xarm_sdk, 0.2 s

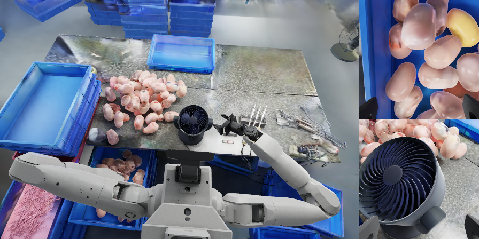R 487 -174 312, 57 70 -43, 78 -62 1, 83. L 95 381 -31, -16 0 -99, -3 100 0, 82. Camera -94 35 1304, 50 2 -87, 7 -100 2
right.set_servo_cartesian([487.3, -174.2, 312.0, 178.1, -64.7, 53.2])
right.set_gripper_position(782)
left.set_servo_cartesian([94.8, 380.8, -30.8, 179.8, -9.1, -178.2])
left.set_gripper_position(777)

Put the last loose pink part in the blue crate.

finish()
